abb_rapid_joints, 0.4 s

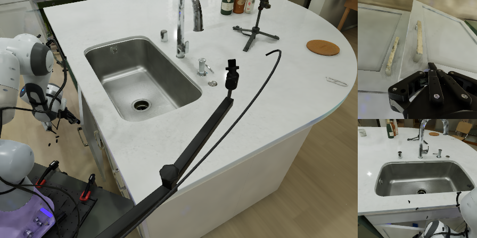R joints 16 53 14 -107 -87 144 134, 543 259 538, 40 -28 -87, 53 85 -2, 0. Camera -184 -617 1522, 67 24 -70, 34 -94 0
MoveAbsJ [16.3,52.9,13.6,-107.3,-86.5,143.9,134.0], vmax, fine, tool0;
g_MoveTo 0.2;

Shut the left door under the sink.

MoveAbsJ [13.8,53.0,10.9,-105.9,-90.5,146.7,134.3], vmax, fine, tool0;
